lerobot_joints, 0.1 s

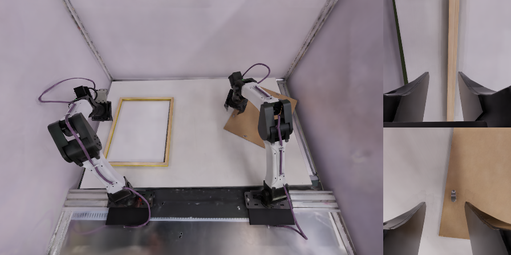R joints 13 131 107 -50 10 35, 473 -201 45, 32 -10 -94, -38 -92 -3, 56. L joints 27 111 81 -32 10 24, 399 492 78, 49 5 -87, 2 -100 -5, 43. Camera -120 10 856, 51 3 -86, 1 -100 -3
{"right_j1.pos": 12.8, "right_j2.pos": 130.7, "right_j3.pos": 107.3, "right_j4.pos": -49.8, "right_j5.pos": 9.7, "right_j6.pos": 35.0, "right_grip.pos": 65, "left_j1.pos": 27.0, "left_j2.pos": 110.6, "left_j3.pos": 80.7, "left_j4.pos": -32.3, "left_j5.pos": 9.7, "left_j6.pos": 24.2, "left_grip.pos": 49}

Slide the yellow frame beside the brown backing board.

{"right_j1.pos": 13.2, "right_j2.pos": 130.5, "right_j3.pos": 106.3, "right_j4.pos": -50.6, "right_j5.pos": 11.7, "right_j6.pos": 37.0, "right_grip.pos": 65, "left_j1.pos": 27.2, "left_j2.pos": 110.8, "left_j3.pos": 79.1, "left_j4.pos": -34.4, "left_j5.pos": 11.0, "left_j6.pos": 24.9, "left_grip.pos": 50}
